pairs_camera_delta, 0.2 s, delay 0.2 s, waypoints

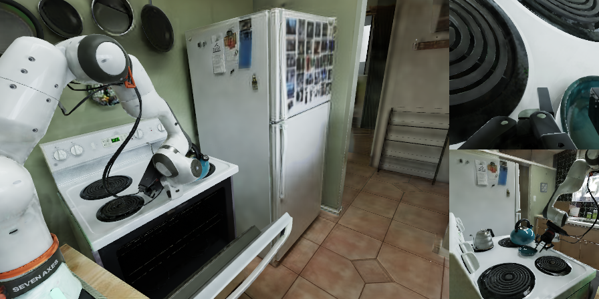R -359 174 1013, -75 31 58, 18 -75 63, 32. Camera 837, -8 -93 -36

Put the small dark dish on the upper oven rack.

position x=+2 y=+13 z=+20 rotation rx=+1.0 ry=+0.8 rz=-0.9 grip=+1
